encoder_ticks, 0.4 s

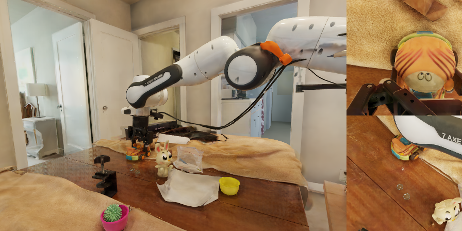R joints 3 72 -8 -40 8 119 -96, 834 -1 42, 13 0 -99, -99 -7 -13, 74. Camera 194 547 294, 61 -78 -12, -79 -61 -3
2082,2869,1960,1594,2136,3400,958,74

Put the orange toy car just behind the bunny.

2097,2798,1958,1493,2136,3436,962,34
